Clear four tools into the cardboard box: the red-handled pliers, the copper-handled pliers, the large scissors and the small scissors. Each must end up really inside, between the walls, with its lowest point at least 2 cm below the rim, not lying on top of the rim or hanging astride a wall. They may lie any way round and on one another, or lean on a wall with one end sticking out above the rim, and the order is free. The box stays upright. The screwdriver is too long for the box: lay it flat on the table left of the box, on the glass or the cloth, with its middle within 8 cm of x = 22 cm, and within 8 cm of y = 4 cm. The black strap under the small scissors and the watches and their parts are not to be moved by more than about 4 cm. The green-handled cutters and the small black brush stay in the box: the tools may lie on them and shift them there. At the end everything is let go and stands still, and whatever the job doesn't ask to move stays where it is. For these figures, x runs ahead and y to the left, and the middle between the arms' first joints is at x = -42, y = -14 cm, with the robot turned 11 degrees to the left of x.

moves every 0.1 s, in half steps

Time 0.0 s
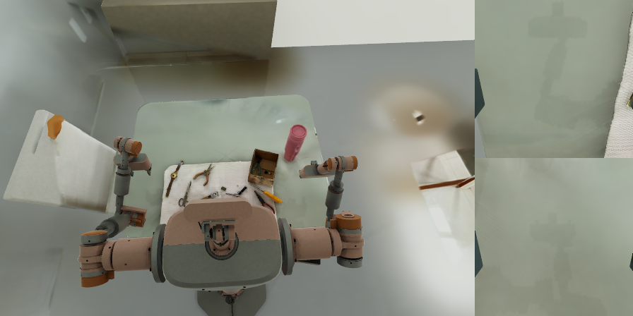C561 R589797385499596529600499507078e606796326 L380807391498600501600502506078e376788331

R485490500500496500500 L517488505500502500500
R467472507504494501500 L538476508503504499500
R443456510506484502500 L567456515505510498500
R425444511507478503500 L588442522507514498500
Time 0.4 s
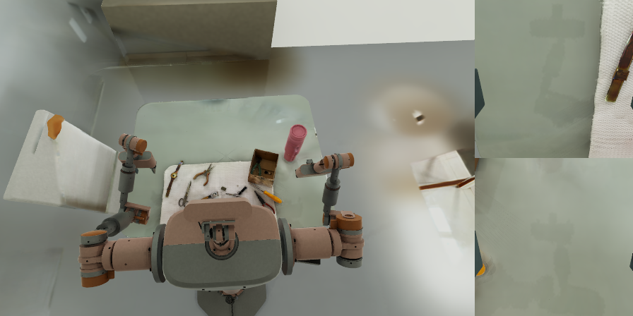C561 R582793385497596528599499514078e602794332 L389801393499600502600501501078e381785336

R414436511507472503500 L598434525509518499500
R408432511509466504500e458460574 L602432525510520497500
R405430512509464505500e459456572 L602430525510522497500
R406430510509462504500 L605430524511524498500e532454549
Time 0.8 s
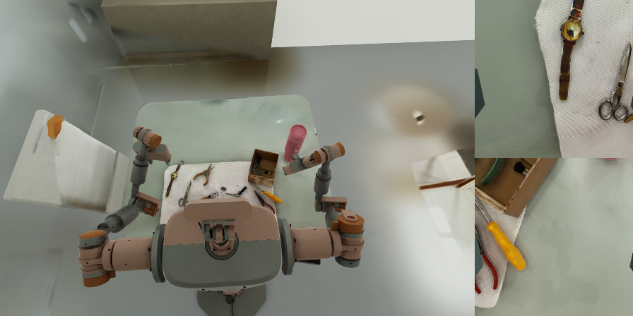C561 R563780386488595530592500538078e593787346 L410787397501600509599501486078e393778346

R404430510509462504500 L606430524511522498500e526448549
R404428510509464505500 L604430526510522497500
R415436510507472505500 L596434523508518497500
R422442508505478504500e458450546 L591438520508516497500e526442542
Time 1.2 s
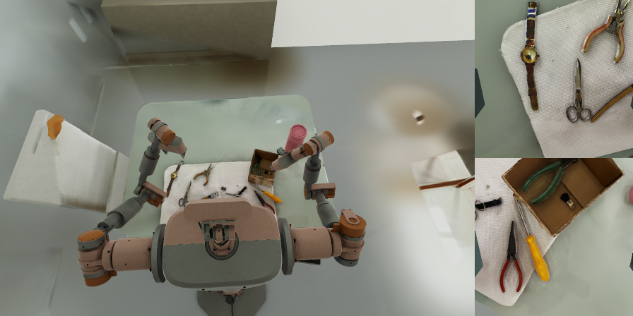C561 R546768387479593529582501558078e582778356 L431773402504599515596500473078e400768354

R444456506506486502500e478460534 L565456515505510498500e501450535
R464468505506490502500 L541470510504506501500
R481482503504496501500 L519486505
R490488503 L508496501e493492506
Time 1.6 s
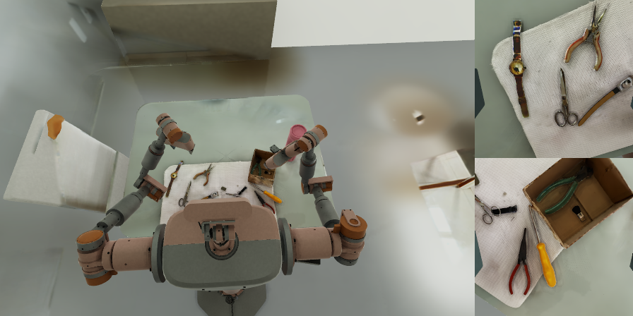C561 R540764387477593529578500563078e579773360 L438768404504599517595501469078e402761359

R495492502 Le489496502
R497492503
R497492503
R497492503
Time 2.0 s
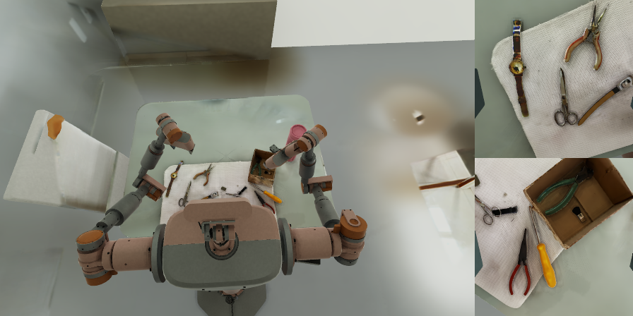C561 R540764388477593529578500563078e578773361 L438768404504599516595501469078e401761359

R497496503
hold
hold
R497520490
R495544479496502499500
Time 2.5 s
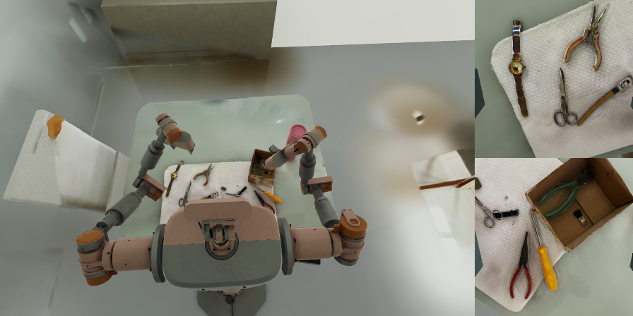C561 R539766387476593530578500563078e579775359 L438768404504599516595501469078e401761359

R493578463491504495488
R491602451490506492488e530566434
R491616445487506490485e536568424
R492622443485506488488
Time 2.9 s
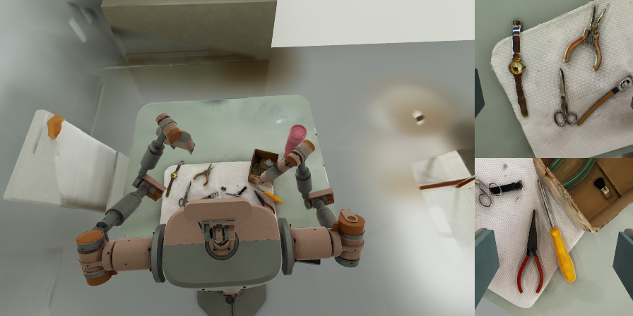C561 R537786377483596523581500559058e583787346 L438768404504599516595501469078e401761359

R490624444485508490486
R490624444485506490489
R492616450488504491490
R494610455490504492492
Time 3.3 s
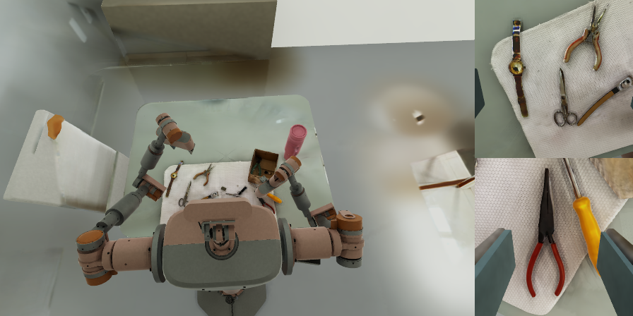C561 R535810367490598516583500555041e588798329 L438768404504599516595501469078e401761359

R497582469493502495500
R499556480
R501528492
R501508498
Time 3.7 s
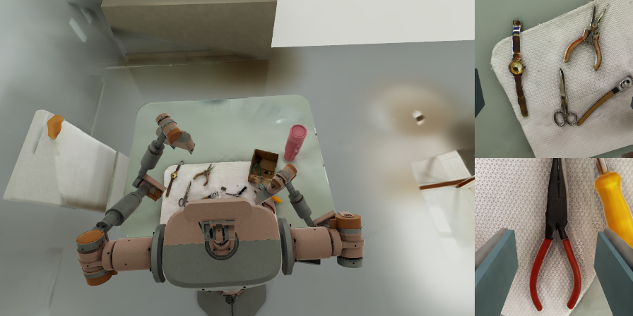C561 R534820364491599514584500555040e591801320 L438768404504599516595501469078e401761359

hold
hold
R497520507505500504500
R492542514510502506500
R494558510510502506500
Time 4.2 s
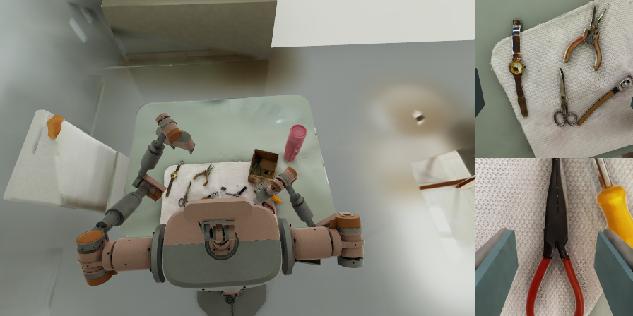C561 R533823366488598518584500554040e594802317 L438768404504599516595501469078e401761359

R495566507509500505500
R499556502
R503536497
R503522497
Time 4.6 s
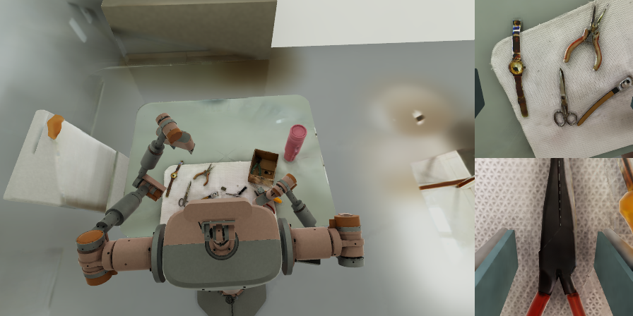C561 R532834367486597522584500554040e600803309 L438768404504599516595501469078e401761359

R503514499
R500508500498500499460
R500502500500500500460
R502502501501500498480
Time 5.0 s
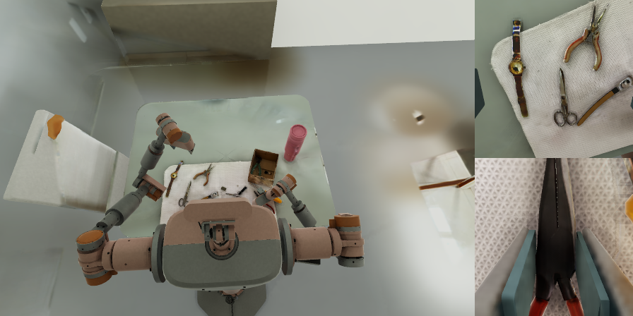C561 R532835367485596522584501554019e600804308 L438768404504599516595501469078e401761359

R503502499501500498481
R500502500500500500481
R500502500500500500481
hold
R502480501
R503456499
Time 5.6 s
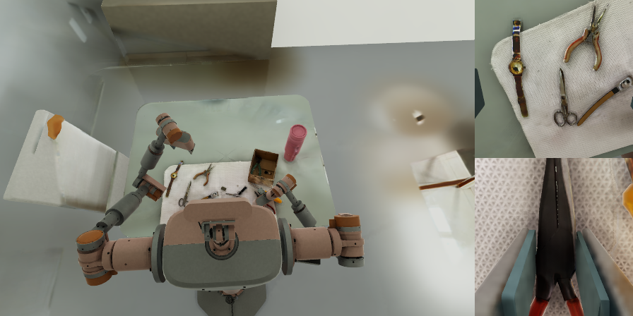C561 R533834366487597521584500554019e600803309 L438768404504599516595501469078e401761359

R502424507506502502490
R498396521514506508490
R499390547519508512490
R498394566523508513490
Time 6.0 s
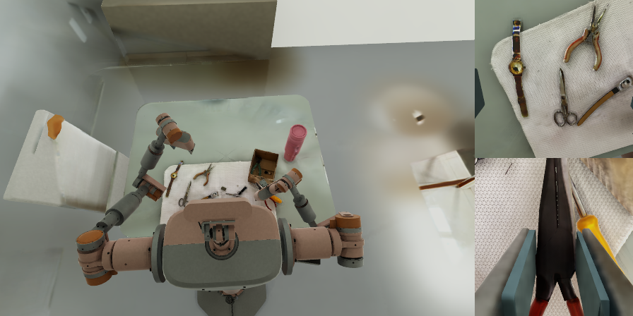C561 R533814372483593531586499550019e596801318 L438768404504599516595501469078e401761359

R500412588525508514490
R500428603527508513490
R502446617525510512490
R501460623525510514490
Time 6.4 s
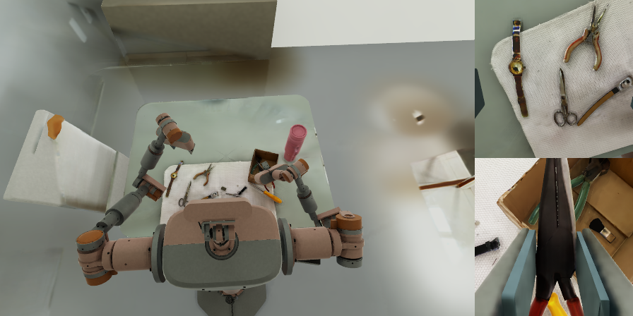C561 R532800394476584549589499545019e595798327 L438768404504599516595501469078e401761359

R504478615519508512490
R505488609516508508490
R504496579511506504490
R502500550507502503490
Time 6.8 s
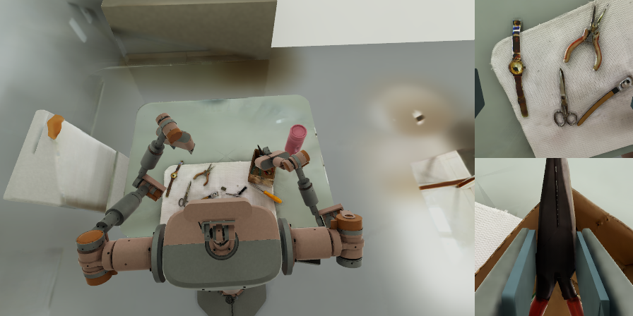C561 R533798413474577558591500540019e597797330 L438768404504599516595501469078e401761359

R501500524
R502500507
hold
hold
R500526504498502499490
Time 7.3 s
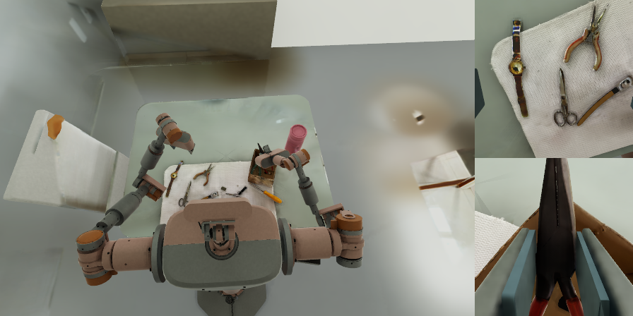C561 R533798416474576559592500540019e597797330 L438768404504599516595501469078e401761359

R502552507496504499490
R501584503489504496490
R501604498480502492490
R501598496480500492490
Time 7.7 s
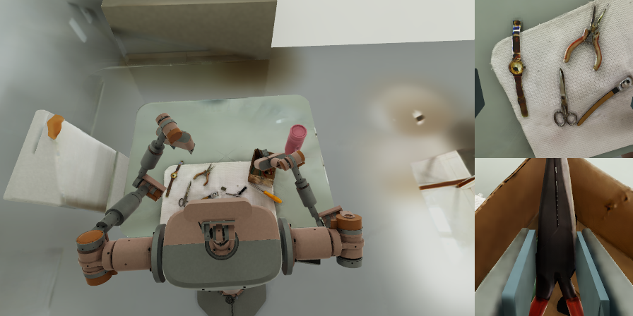C561 R534815416478583552592500538019e597798327 L438768404504599516595501469078e401761359

R499582497483500493490
R501558498487500495490
R500538500491500495490
R498518499496500499519
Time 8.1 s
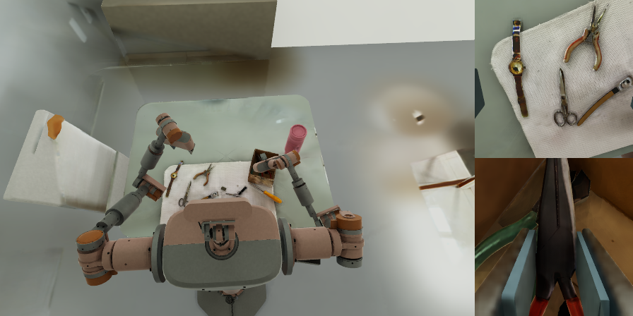C561 R534826416481587545592500538023e596798326 L438768404504599516595501469078e401761359

R498506499498500499519
R500502500500500500511
hold
hold
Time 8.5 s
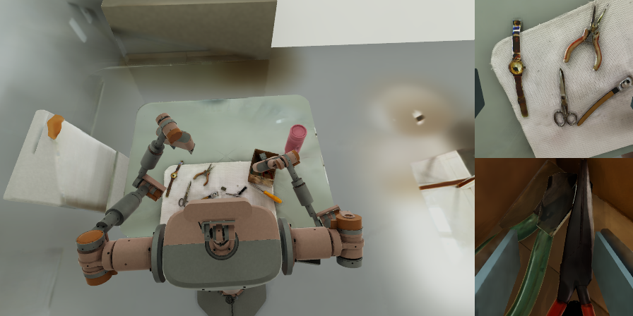C561 R533826416481587545592500538037e595798326 L438768404504599516595501469078e401761359

hold
R500476500
R500454500
R503430493500494500500
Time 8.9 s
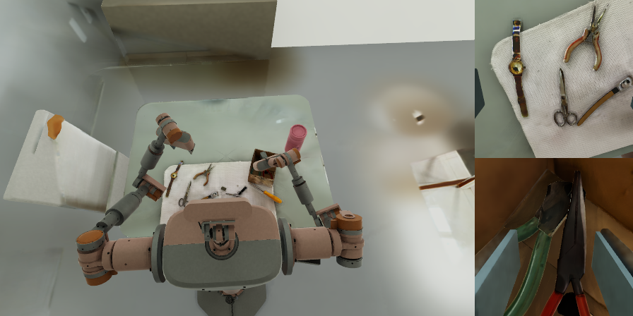C561 R534821415481587545592500539037e595797329 L438768404504599516595501469078e401761359

R505414483500488500500
R515424446499478497500
R522440410497468497500
R530462389495460496505
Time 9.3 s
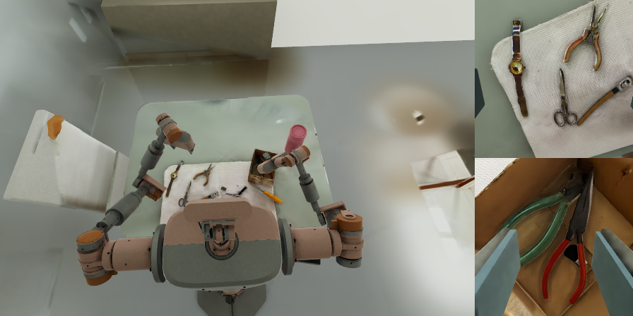C561 R536806402474588539582499557039e600795331 L438768404504599516595501469078e401761359

R531480383495456496505
R534504380495458496500
R535520383495460496500
R529546410497470497500
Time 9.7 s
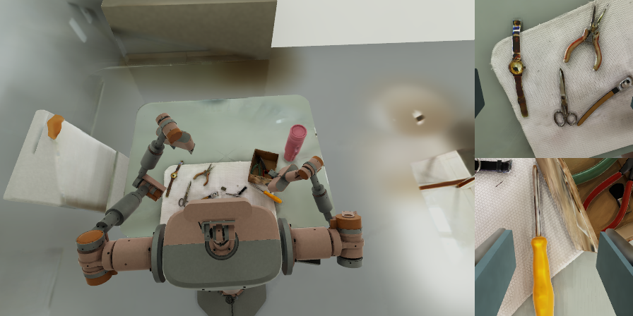C561 R542807378466590527561499579042e612797322 L438768404504599516595501469078e401761359

R525568435496478499500
R515564467496488499500
R507546494
R501524503
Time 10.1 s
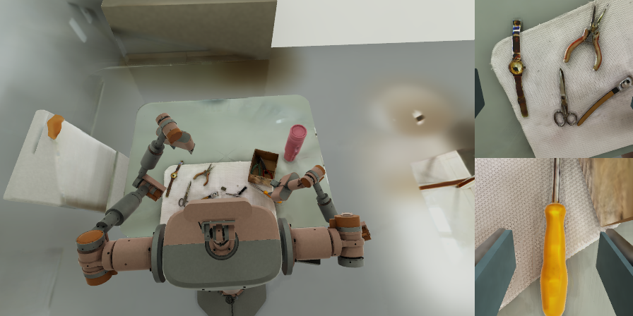C561 R544817373465591523555500583042e619798311 L438768404504599516595501469078e401761359

R502508501
hold
Re493504495
R492520503503500497500
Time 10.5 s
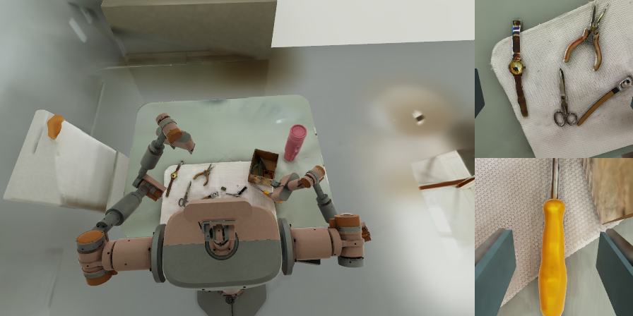C561 R545819373466591523555499583042e619798309 L438768404504599516595501469078e401761359

R487540506508502495500
R489558502508502495500
R491566501506500496500
R496552499
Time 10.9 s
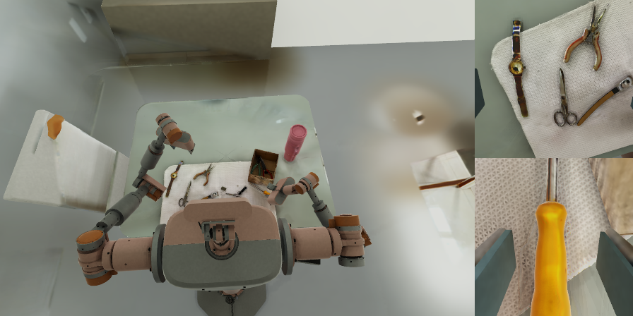C561 R542829374468590528556494583042e619799303 L438768404504599516595501469078e401761359

R500536496
R501520498
R503514499
R500508500500500500460
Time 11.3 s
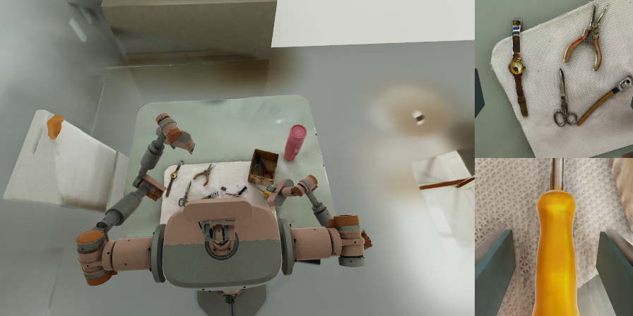C561 R542833374468591528556494583032e620800300 L438768404504599516595501469078e401761359

R500502500500500500460
R500500500500500500478
R500500500500500500481
R502500501500500500481
R502500501500500500481
R500476500
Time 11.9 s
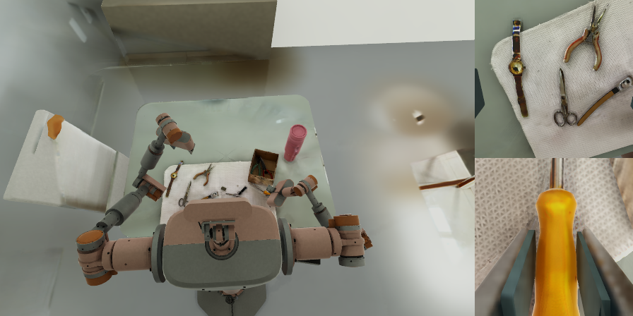C561 R542834374468591528556493583019e620800300 L438768404504599516595501469078e401761359

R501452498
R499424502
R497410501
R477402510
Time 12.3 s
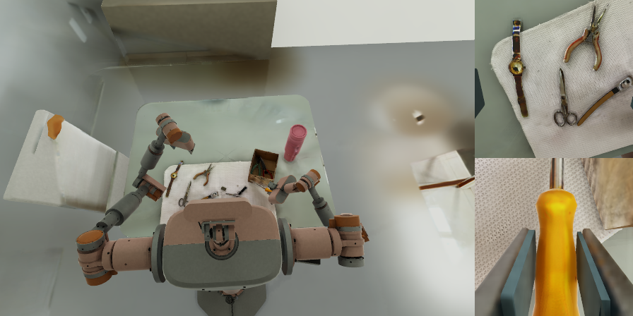C561 R542819373469591527556494583019e615799310 L438768404504599516595501469078e401761359

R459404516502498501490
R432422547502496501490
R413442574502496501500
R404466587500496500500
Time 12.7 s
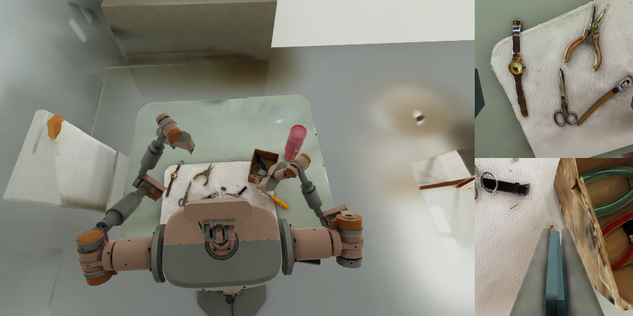C561 R531805382468591528555494583000e601796329 L438768404504599516595501469078e401761359

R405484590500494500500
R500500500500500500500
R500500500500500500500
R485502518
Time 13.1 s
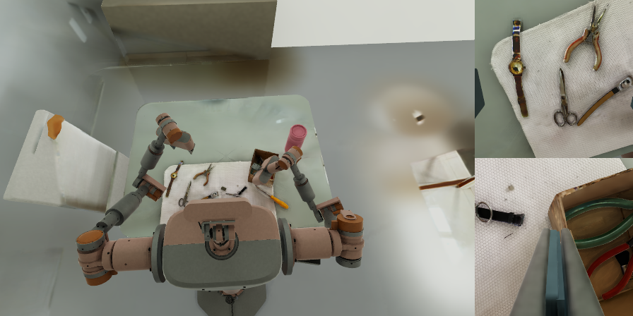C561 R523805389469591526554494584000e595794336 L438768404504599516595501469078e401761359

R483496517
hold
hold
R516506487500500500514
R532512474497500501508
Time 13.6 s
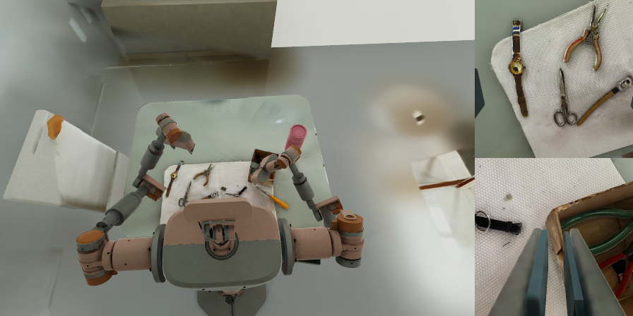C561 R522804390468591527553494584008e595794335 L438768404504599516595501469078e401761359

R549520461497502503511
R561524455497504503510
R565530450495504502518
R565532450495502502514
